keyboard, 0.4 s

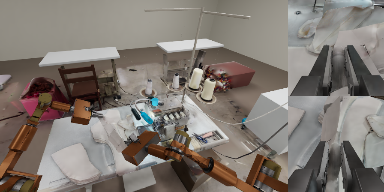R -81 576 419, -65 50 57, 66 0 75, 8. L -261 569 596, 81 54 25, 30 -1 -95, 8. Base. Camera 743, 0 58 81, 100 0 0

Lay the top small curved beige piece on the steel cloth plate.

R> d34 f6 w14 e4 x8 L> d47 f4 w23 e3 x8 B 0 0 -0.1
